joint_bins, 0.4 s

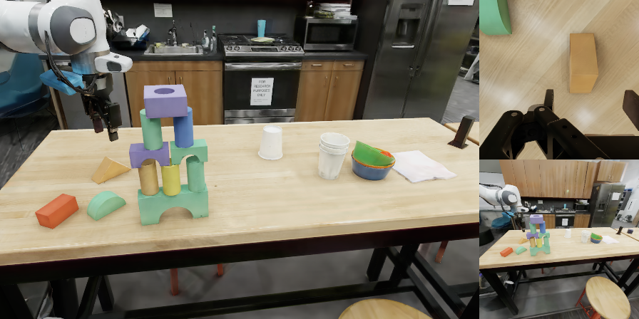R joints 1 22 -8 -97 3 119 27, 655 -70 126, 0 -1 -100, 58 82 -1, 71. Camera -56 -476 487, 87 7 -50, 9 -100 3

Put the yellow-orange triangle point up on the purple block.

128 131 128 125 129 134 127 208
